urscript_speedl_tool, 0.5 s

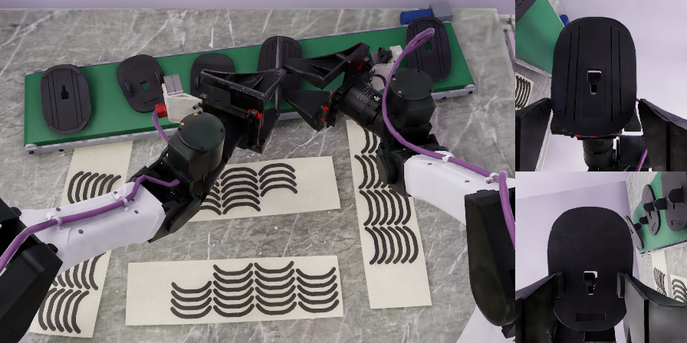R 70 677 448, -73 11 68, 0 99 -16, 64. L 37 670 414, 42 17 89, 2 -98 18, 85. Camera 863, 2 92 39, 100 -2 0

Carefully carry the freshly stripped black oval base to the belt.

speedl(in_tool([0.000, 0.000, 0.000, 0.00, 0.00, 0.00]), a=5) # right
rq_move(110) # right
speedl(in_tool([0.000, 0.001, 0.001, 0.00, 0.01, 0.00]), a=5) # left
rq_move(60) # left
